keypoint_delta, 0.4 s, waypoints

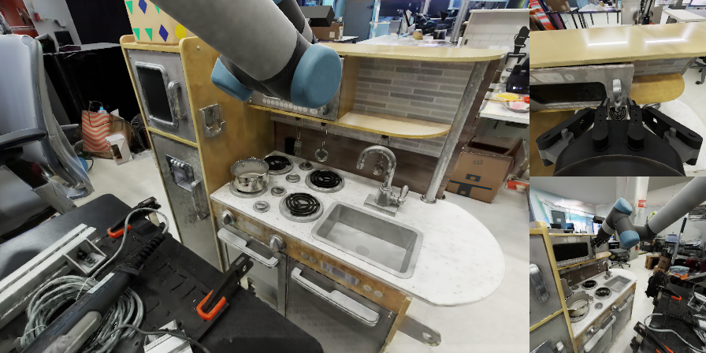R 133 160 657, 49 64 59, 77 0 -64, 34. Camera 581, -2 55 84, 100 3 0

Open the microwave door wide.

R513519518499500503505501496
